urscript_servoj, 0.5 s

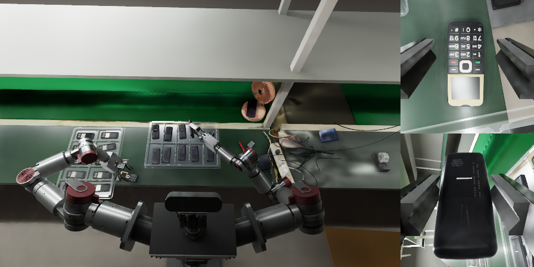R joints 132 -85 -112 -95 19 52 88, 504 21 222, 72 65 -23, -6 -26 -96, 47. L joints 40 21 -36 -117 -93 76 44, 287 382 59, -7 -34 -94, -98 20 0, 57. Camera -163 -8 1319, 50 -1 -87, 1 -100 2
servoj([2.3050, -1.4911, -1.9600, -1.6568, 0.3390, 0.9018, 1.5395]) # right
rq_move(111) # right
servoj([0.7001, 0.3749, -0.6218, -2.0333, -1.6229, 1.3179, 0.7677]) # left
rq_move(78) # left

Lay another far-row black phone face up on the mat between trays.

servoj([2.2956, -1.4870, -1.9508, -1.6614, 0.3475, 0.8928, 1.5311]) # right
rq_move(128) # right
servoj([0.7183, 0.4172, -0.6412, -2.0059, -1.6612, 1.2664, 0.7367]) # left
rq_move(80) # left
